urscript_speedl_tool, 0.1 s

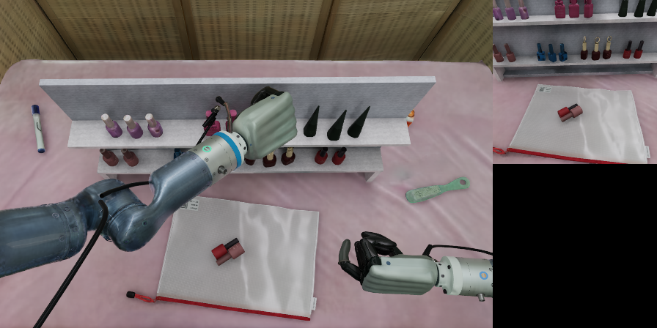R 196 657 110, -29 81 51, -92 -8 -39, 26, tips -28 94 114, -47 121 133, -43 80 86, -55 81 70, -70 83 57. L 19 572 308, -14 86 49, 95 -2 32, 20, tips 4 95 115, 22 118 139, 25 80 89, 38 82 73, 54 83 61. Camera 857, 0 93 36, 100 0 0

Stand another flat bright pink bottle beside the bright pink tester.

speedl(in_tool([-0.005, 0.001, -0.002, -0.17, 0.35, 0.58]), a=5) # right
rq_move(197) # right
set_thumb([0.000, 0.000, 0.000]) # right
set_index([0.000, 0.000, 0.000]) # right
set_middle([0.000, 0.000, 0.000]) # right
set_ring([0.000, 0.000, 0.000]) # right
set_little([0.000, 0.000, 0.000]) # right
speedl(in_tool([-0.005, 0.003, -0.010, 0.00, 0.00, 0.02]), a=5) # left
rq_move(180) # left
set_thumb([0.000, 0.000, 0.000]) # left
set_index([0.000, 0.000, 0.000]) # left
set_middle([0.000, 0.000, 0.000]) # left
set_ring([0.000, 0.000, 0.000]) # left
set_little([0.000, 0.000, 0.000]) # left
